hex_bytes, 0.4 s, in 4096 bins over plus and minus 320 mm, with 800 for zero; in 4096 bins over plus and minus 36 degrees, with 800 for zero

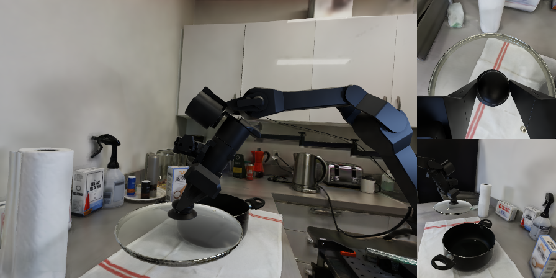R -41 139 404, -54 84 0, 0 1 100, 41. Camera 337, 0 2 100, 100 -7 0

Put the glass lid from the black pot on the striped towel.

77E80C91E7FF808802FFF
